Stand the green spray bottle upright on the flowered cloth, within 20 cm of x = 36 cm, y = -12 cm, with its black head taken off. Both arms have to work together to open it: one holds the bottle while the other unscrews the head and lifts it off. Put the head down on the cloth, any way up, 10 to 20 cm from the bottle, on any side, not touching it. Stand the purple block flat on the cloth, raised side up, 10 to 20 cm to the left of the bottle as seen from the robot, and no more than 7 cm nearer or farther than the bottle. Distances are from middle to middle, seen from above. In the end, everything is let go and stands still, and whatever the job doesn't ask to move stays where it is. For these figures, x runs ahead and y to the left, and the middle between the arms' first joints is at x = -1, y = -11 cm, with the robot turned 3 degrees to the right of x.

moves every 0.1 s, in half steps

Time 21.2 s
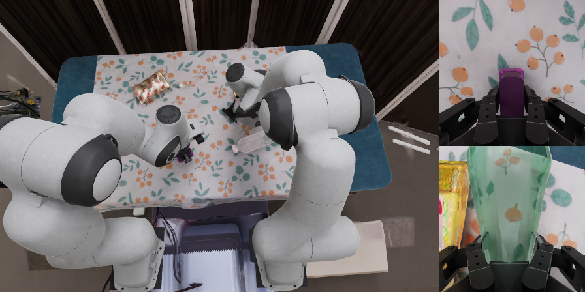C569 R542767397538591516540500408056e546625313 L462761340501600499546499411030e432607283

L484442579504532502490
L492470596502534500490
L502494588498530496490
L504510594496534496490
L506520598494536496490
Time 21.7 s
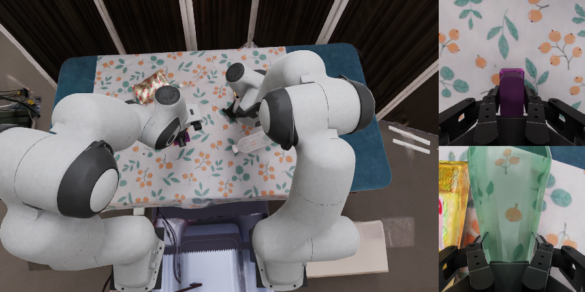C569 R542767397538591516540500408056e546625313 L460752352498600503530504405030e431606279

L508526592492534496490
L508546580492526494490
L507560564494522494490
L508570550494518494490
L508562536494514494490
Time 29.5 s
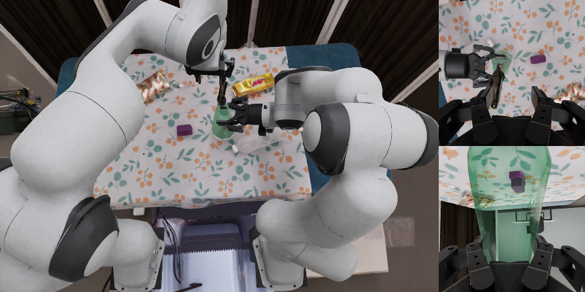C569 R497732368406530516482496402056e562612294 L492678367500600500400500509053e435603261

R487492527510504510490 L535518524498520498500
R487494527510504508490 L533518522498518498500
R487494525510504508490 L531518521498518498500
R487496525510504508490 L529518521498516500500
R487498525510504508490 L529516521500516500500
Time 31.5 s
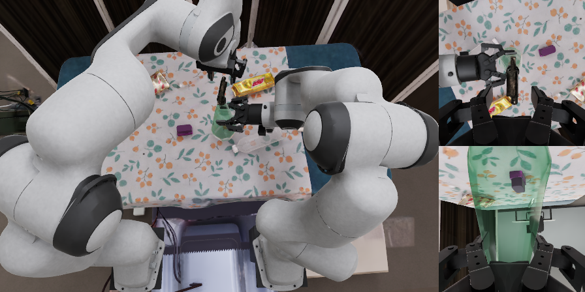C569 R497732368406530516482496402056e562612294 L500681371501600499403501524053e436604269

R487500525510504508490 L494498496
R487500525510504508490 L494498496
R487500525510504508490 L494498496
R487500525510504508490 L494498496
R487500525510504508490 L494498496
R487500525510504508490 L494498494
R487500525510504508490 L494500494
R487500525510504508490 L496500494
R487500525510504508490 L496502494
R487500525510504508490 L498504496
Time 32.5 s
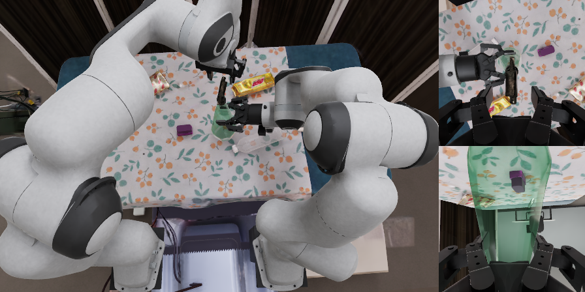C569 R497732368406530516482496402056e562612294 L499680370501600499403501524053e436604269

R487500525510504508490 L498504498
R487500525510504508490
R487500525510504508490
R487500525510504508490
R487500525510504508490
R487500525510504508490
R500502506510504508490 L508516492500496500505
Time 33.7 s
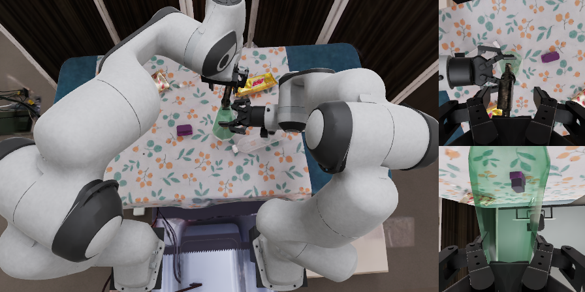C569 R499732367406528517481498402056e563612294 L501689367500600499402500519059e437604268

R494502498504502504490 L506552494502494498500
R494502498504502504490 L506542498
R494502498504504504490 L508534500
R494502498504504504490 L510528502
R494502498504504504490 L512526505
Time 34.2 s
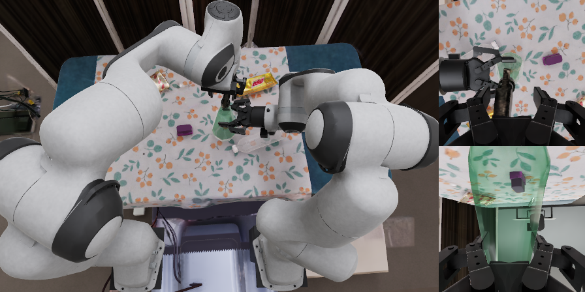C569 R499732366406528518481499402056e563612294 L500697365500600499402500517059e437604268

R496502498504502504490 L514526505
R496502500 L514526505
R496502500 L514528505
R496502500 L516522507
R496502500 L516518507
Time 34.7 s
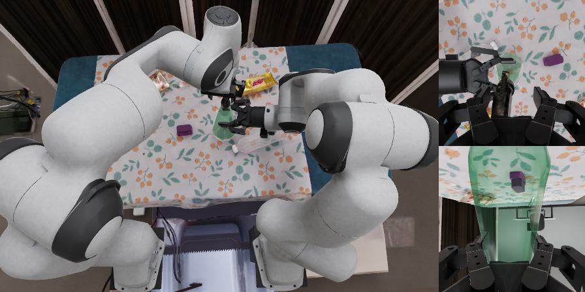C569 R499732366406528518481499402056e563612294 L500699365500600499401500517059e437604268

R496502500 L516514507
R496502500 L518512509
R496502500 L518510509
R496502500 L518510509
R496502500 L516510507
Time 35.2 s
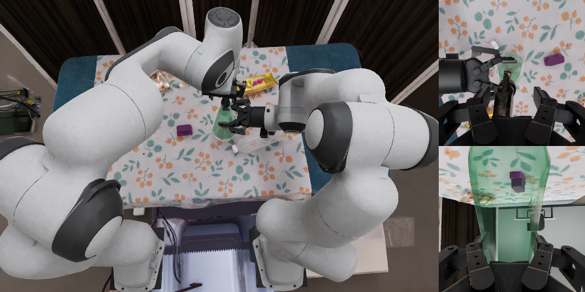C569 R499732366406528518481499402056e563612294 L501700365500600500401500516059e437604268

R496502500 L512510507
R496502500 L506506508
R496502500 L502500508
R496502500 L500496508
R496502500 L500492504
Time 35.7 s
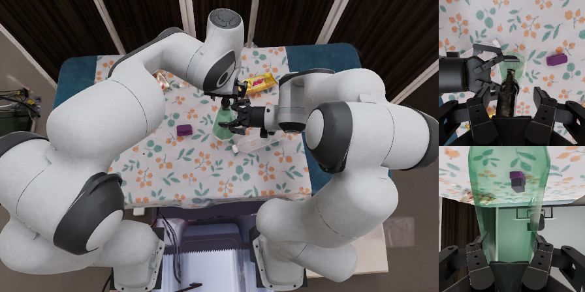C569 R499732366406528518481499402056e563612294 L502702366501600500401501516059e437604270

R496502500 L500494500
R496502500 L500496496
R496502500 L498498496
R496502500 L498500496
R496502500 L496500496
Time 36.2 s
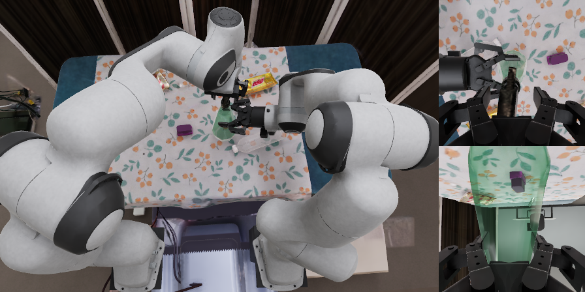C569 R499732366406528518481499402056e563612294 L502701366501600500401501516059e437604271

R496502500 L496500496
R496502500
R496502500
R496502500
R496502500 L498498500500500500460
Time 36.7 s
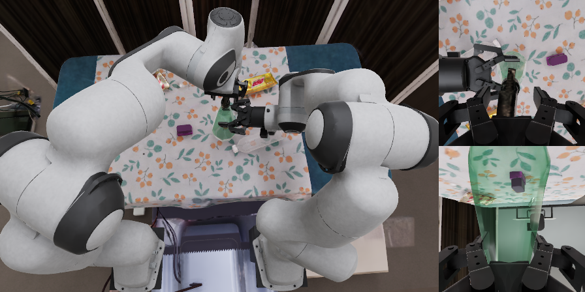C569 R499732366406528518481499402056e563612294 L502701366501600499401501516059e437604271

R496502500 L498498500500500500460
R496502500 L498498500500500500460
R496502500 L498498500500500500460
R496502500 L498498500500500500469
R496502500 L498498500500500500479
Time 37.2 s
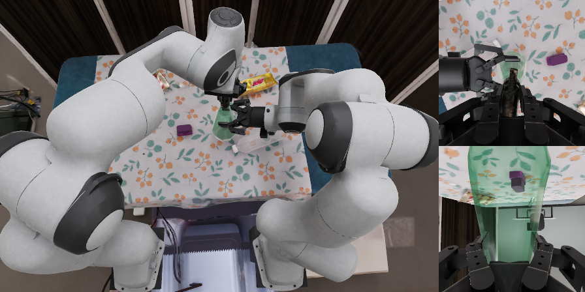C569 R499732366405527518481499402056e563612294 L502701366501600499401501516020e437604271

R496502500 L498498500500500500479
R496502500 L498498500500500500480
R496502500
R496502500
R496502500
R496502500
R496502500 L498498500500468500490
R496502500 L498498500500436500490
R496502500 L498496500500410500490
L498496502500398500490
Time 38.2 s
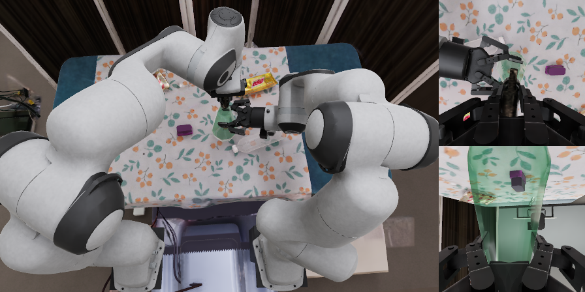C569 R499732366405527519480499402056e563612294 L502701366501600499401500486020e437604271

L498494502502394500490
L498494502502394500490
L498494502502392500490
L498492502502392500490
L498492502502392500490
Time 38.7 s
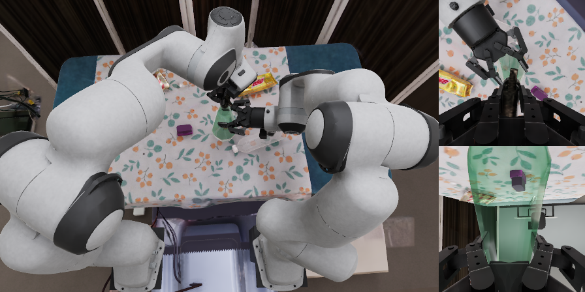C569 R499732366405526519480499402056e563612294 L502701366501600499433500426020e437604271

L498492502502392500490
L498492502502392500490
L498492502502392500490
L498492502502392500490
L498494502502392500490
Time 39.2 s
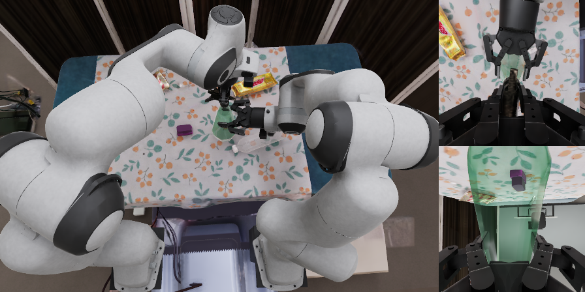C569 R499732366405526519480499402056e563612294 L502700366501600499496499400020e437604270

L498474502502424500490
L498456500502456500490
L498436500502482500490
L498422500502490500490
L498440500502494500490
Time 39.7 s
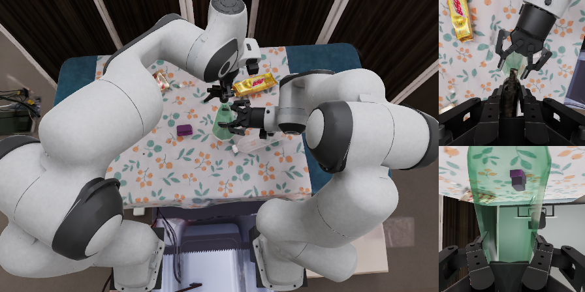C569 R499732366405526519480499402056e563612294 L501691366499600500520500402020e437604269

L500464498
R498504502 L504488494
R498504502 L506502492
R498502502 L506506494
R498502502 L506504494
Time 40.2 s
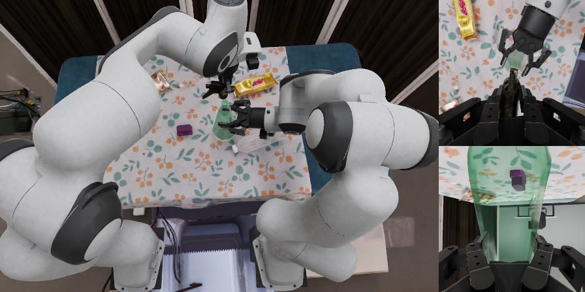C569 R499732366405526519480499402056e563612294 L501688367499600501522501402020e437604267

R496502502 L506504494
R496502502 L506504494
R496502502 L506504494
R496502502 L506504496
R496502502 L504502498
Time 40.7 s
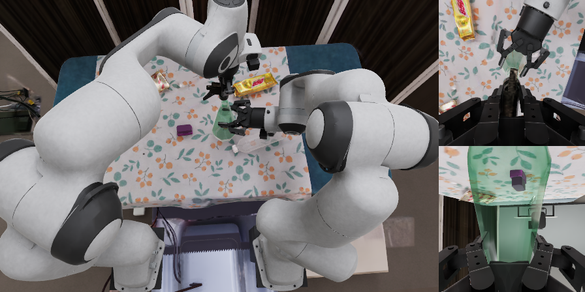C569 R499732366405526519480499402056e563612294 L501688366499600500522500402020e437604267

R496502502
R496502502
R496502502
R496502502
R496502502
R496502502
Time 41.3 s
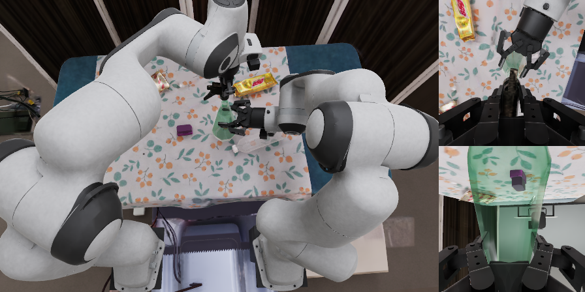C569 R499732366405526519480499402056e563612294 L502688366500600500522500402020e437604267

R496502502
R496502502
R496502502 L481502523
R496502502 L462504546500502500490
R496502502 L443508567
R496502502 L451508560
R496502502 L451512570500506500490
R496502502 L453514576500508502490
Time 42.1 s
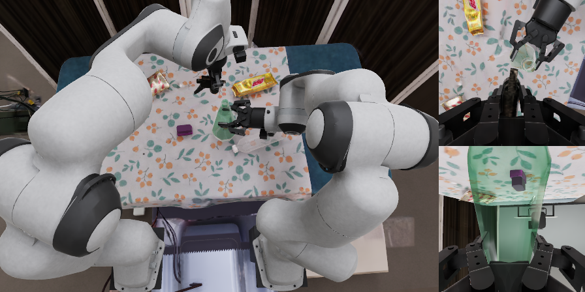C569 R499732366405526519480499402056e563612294 L493689373501600501524501403020e435604269

R496502502 L450512586500510502490
R496502502 L461510572500508502490
R496502502 L458516578498508504490
R496502502 L454524582500510504490
R496502502 L454526580500510504490
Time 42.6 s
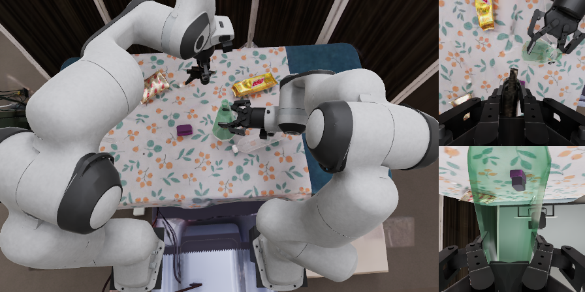C569 R499732366405526519480499402056e563612294 L486691382502600501522500403020e434605275

R496502502 L454544580500510504490
R496502502 L457562574500510504490
R496502502 L467558561500508504490
R496502502 L478572547498508504490
R496502502 L486582537498508506490
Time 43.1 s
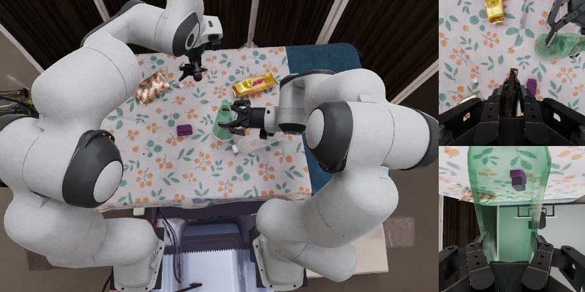C569 R499732366405526519480499402056e563612294 L479701392503600500521500402020e432608284

R496502502 L489586530500510506490
R496502502 L491598524500510506490
R496502502 L491604518500508506490
R496502502 L491608514502508506490
R496502502 L493580512502508506490
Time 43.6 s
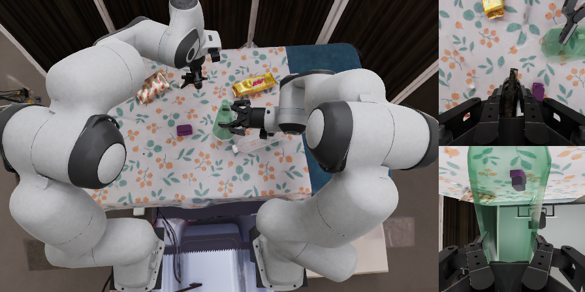C569 R499732366405526519480499402056e563612294 L478717394503600500519499402020e432611292

R496502502 L495580512502508506490
R496502502 L495584512502506506490
R496502502 L495594512502506506490
R496502502 L495578512502506506490
R496502502 L497584512500506506490
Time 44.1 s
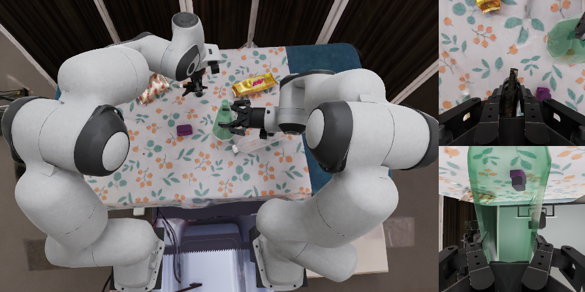C569 R499732366405526519480499402056e563612294 L478730393503600500517500401020e432614297

R496502502 L497590512500504506490
R496502502 L497598514502504506490
R496502502 L499580512502504506490
R496502502 L499584512502504506490
R496502502 L499582512502504506490
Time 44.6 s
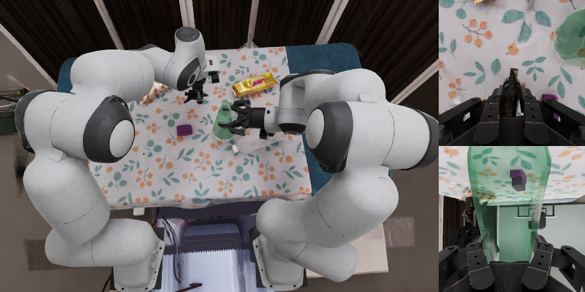C569 R499732366405526519480499402056e563612294 L478744394503600500516499401020e432619304

R496502502 L499580512502504506490
R496502502 L498576510502504506490
R496502502 L498562510502504506490
R496502502 L497554512502504506490
R496502502 L499544512502504506490
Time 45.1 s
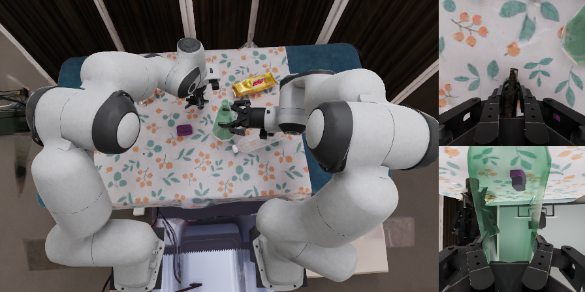C569 R499732366405526519480499402056e563612294 L478754393503600500516499401020e433623309

R496502502 L499540512502504506490
R496502502 L499536514502504506490
R496502502 L499534514502504506490
R496502502 L499534514502504506490
R496502502 L499536516502504506490
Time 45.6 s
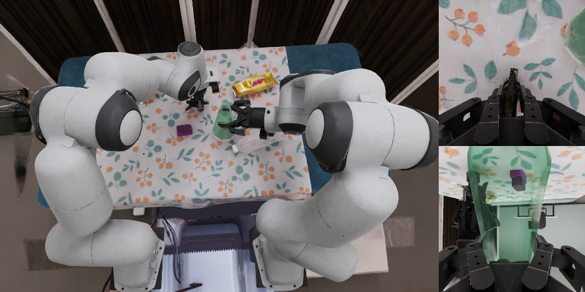C569 R499732366405526519480499402056e563612294 L477758393503600499516499401020e433624311

R496502502 L499534516502504506490
R496502502 L499530516502504506490
R496502502 L501524516502504506490
R496502502 L501520518502504506490
R496502502 L501516518502502506490
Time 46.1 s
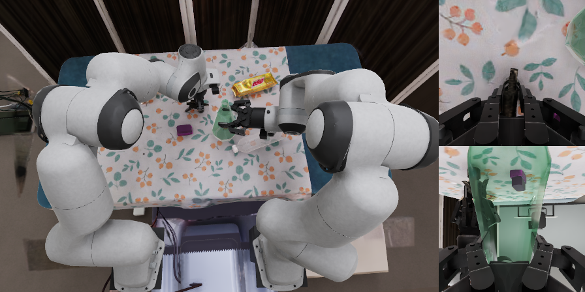C569 R499732366405526519480499402056e563612294 L477760393503600499516499401020e434626312

R496502502 L501516518504502506490
R496502502 L501516518504504506490
R496502502 L501514516
R496502502 L503512512
R496502502 L502508508
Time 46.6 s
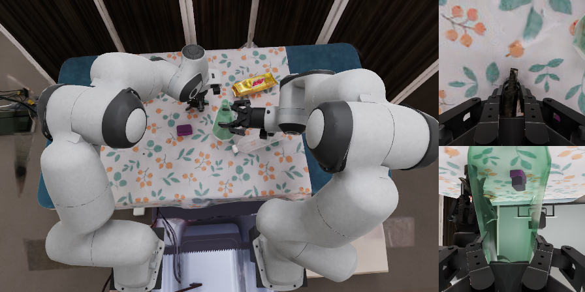C569 R499732366405526519480499402056e563612294 L478762395500600501514501401020e435627313

R496502502 L498502504
R496502502
R496502502
R496502502
R496502502502500500529 L498500500500500500531
R496502502502500500529 L498500500500500500531
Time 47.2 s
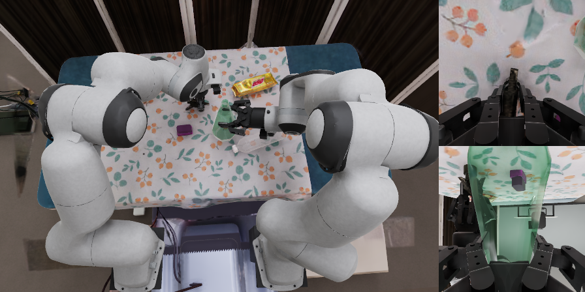C569 R499732366405526519480499402056e563612294 L478762395500600501514501401020e435627313

R496502502502500500529 L498500500500500500531
R496502504502500500522 L498500500500500500523
R498498510502500500510 L502498498498500498512
R497494512 L502498496
R497494512 L502496496
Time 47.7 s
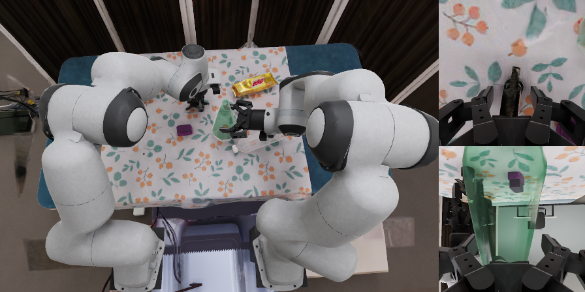C569 R499733365405526519480500402085e563613295 L477763396500600501514501401051e435628314

R497494512 L502496496
R498494510 L502496496
R498496506 L502496496
R496498502 L502498496
L500498496
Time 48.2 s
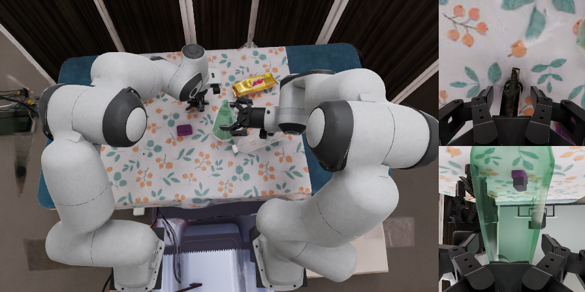C569 R499732366405526520480501402085e564613295 L477763395500600501514501401051e434627313

R524492491 L500468496
R553484486 L500438496
R577478481 L498416496
R573474479 L496418494
R573470475 L494420492
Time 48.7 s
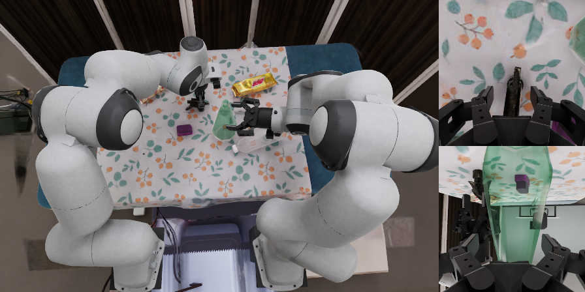C569 R507732367406526521478501402085e565612294 L478754397501600500514500401051e433625311

R561468471 L495430488
R553468468496496500500 L495442486
R546470466496496500500 L493450484
R540472466494496500500 L493458486
R534474465494494500500 L493464486
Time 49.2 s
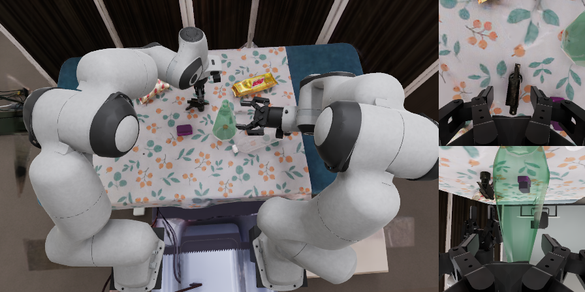C569 R514730367406525522478502402085e566612291 L478746397501600501514500401051e433621307

R532476465494494500500 L493468486
R530476465496494500500 L495468486
R530476467496496500500 L495468486
R530476467496496500500 L495468486
R526478467494496500500 L495472486
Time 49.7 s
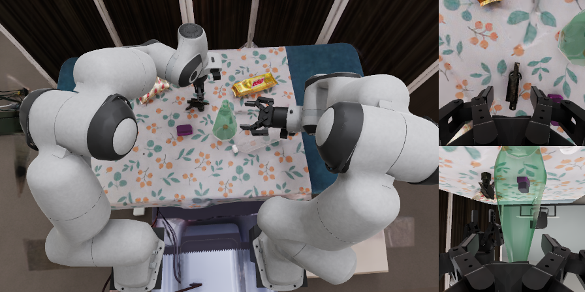C569 R518729366406525521478502402085e567611290 L478742397501600500514500401051e433619305

R520480467494496500500 L495478486
R513480469494496500500 L495484486
R511482468496496500500 L495488486
R509482468496496500500 L495488486
R509482468496496500500 L495488488
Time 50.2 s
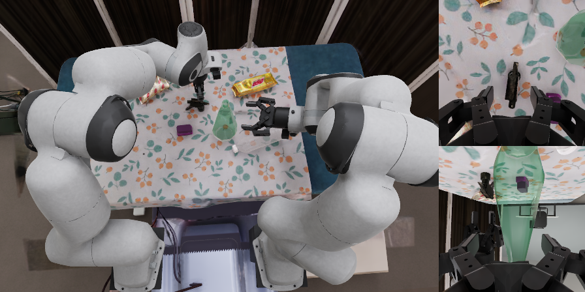C569 R519728365405525521479501402085e567611289 L478741396501600500514500401051e433619304

R509484472 L494490490
R509488482 L494494492
R504492490 L496500494
L496502498
L498504500
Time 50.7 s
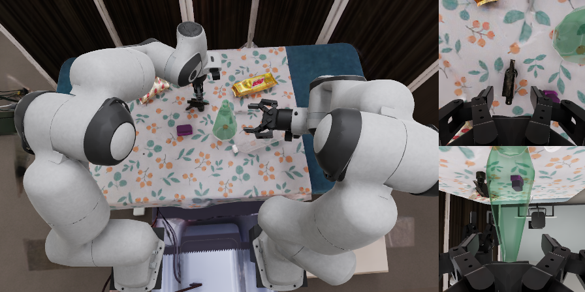C569 R520726361406526520480500402085e565609286 L478739395500600500514500401051e433617302

R498504504 L500504504
R498506504 L500502504
R498506504 L500502506
R498506504 L502502506
R498506504 L502502504
R498506504 L504502504
R498506504 L504502504
R498506504 L504502504
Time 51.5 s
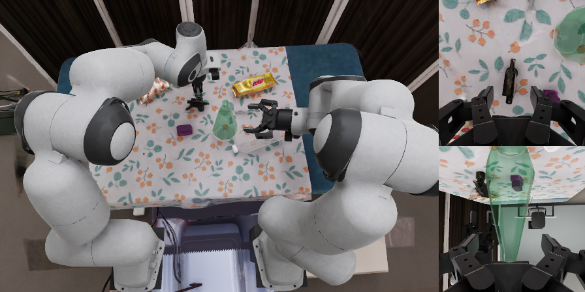C569 R520726361406526520480500402085e565609286 L477740395500600500514500401051e433617302

R498504504 L504502502
R498504506 L502502502
R500502506 L502502502
R500500506
R500500506
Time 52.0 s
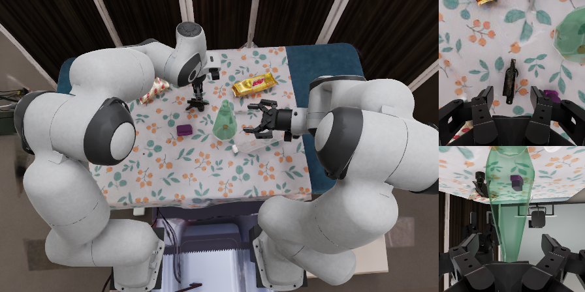C569 R520727362405525520479499402085e565609287 L477740395501600500514500401051e433617302

hold
hold
hold
hold
hold
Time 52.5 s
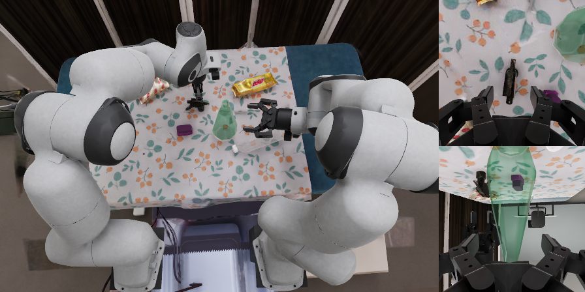C569 R520726362405525519480500402085e565609287 L477740395501600500514500401051e433617302

hold
hold
hold
hold
hold
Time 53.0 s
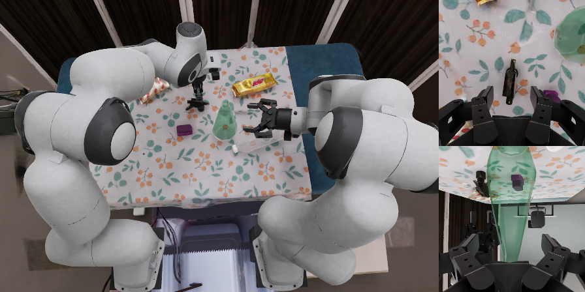C569 R520726362405525519480500402085e565609287 L477740395501600500514500401051e433617302

hold
hold
hold
hold
hold
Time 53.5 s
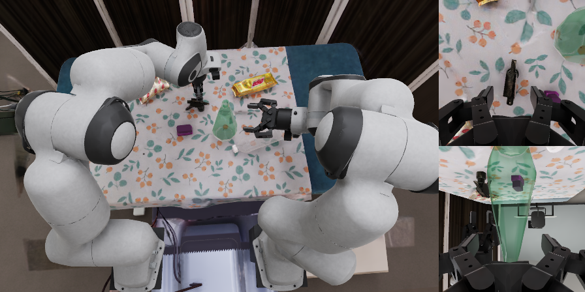C569 R520727362405526519480500402085e565609287 L477740395501600500514500401051e433618303

done
